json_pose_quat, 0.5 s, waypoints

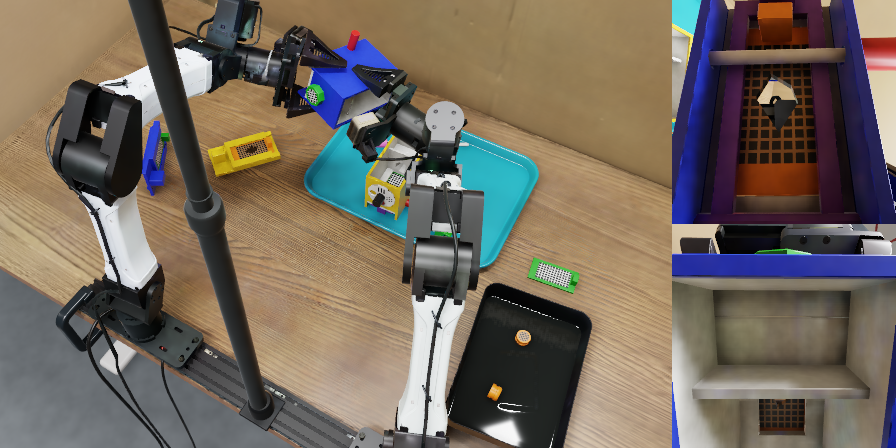R 450 107 278, 11 98 17, 16 -19 97, 70. L 430 136 289, 41 -88 -24, 16 -19 97, 88. Camera -259 -285 1067, 48 29 -83, 51 -86 -1
{"right": {"position": [0.450, 0.107, 0.278], "rotation": [0.027, -0.092, -0.637, -0.765], "gripper": 0.070}, "left": {"position": [0.430, 0.136, 0.289], "rotation": [0.606, 0.763, 0.196, 0.113], "gripper": 0.088}}

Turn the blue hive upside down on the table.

{"right": {"rotation": [0.030, -0.091, -0.634, -0.767], "gripper": 0.028}, "left": {"position": [0.431, 0.136, 0.286], "rotation": [0.607, 0.762, 0.197, 0.112], "gripper": 0.049}}
